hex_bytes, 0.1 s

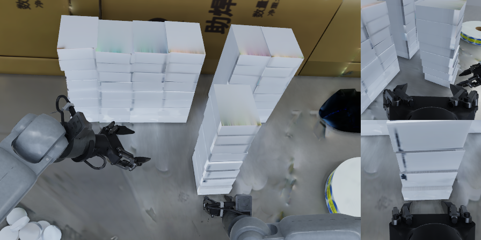R 261 992 458, -7 75 66, 99 -1 11, 63. L 15 774 487, 70 58 42, 51 0 -86, 89. Camera 1010, 12 79 60, 99 -15 0

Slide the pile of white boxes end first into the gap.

85580582580B8208124DA800800800800800800000
